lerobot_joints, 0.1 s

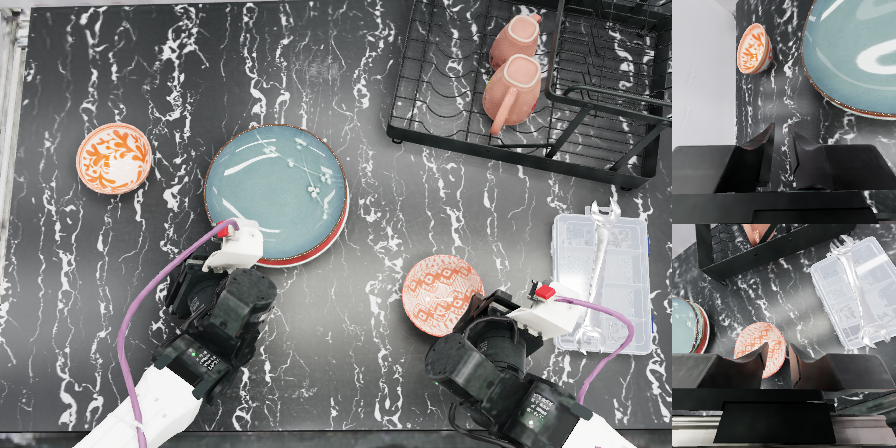R joints 53 67 36 -29 53 71, 244 -171 112, 82 -25 -52, -42 -88 -23, 35. L joints -35 78 36 -7 -49 2, 301 247 92, 78 37 -51, 1 -81 -58, 21. Camera 123 39 1025, 25 0 -97, -1 -100 0
{"right_j1.pos": 52.9, "right_j2.pos": 67.1, "right_j3.pos": 36.4, "right_j4.pos": -29.4, "right_j5.pos": 53.1, "right_j6.pos": 70.6, "right_grip.pos": 39, "left_j1.pos": -35.3, "left_j2.pos": 77.9, "left_j3.pos": 35.7, "left_j4.pos": -6.8, "left_j5.pos": -49.3, "left_j6.pos": 1.8, "left_grip.pos": 23}

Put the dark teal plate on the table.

{"right_j1.pos": 52.9, "right_j2.pos": 67.1, "right_j3.pos": 36.4, "right_j4.pos": -29.4, "right_j5.pos": 53.1, "right_j6.pos": 70.6, "right_grip.pos": 38, "left_j1.pos": -39.8, "left_j2.pos": 78.6, "left_j3.pos": 33.2, "left_j4.pos": -3.1, "left_j5.pos": -51.5, "left_j6.pos": 7.2, "left_grip.pos": 23}
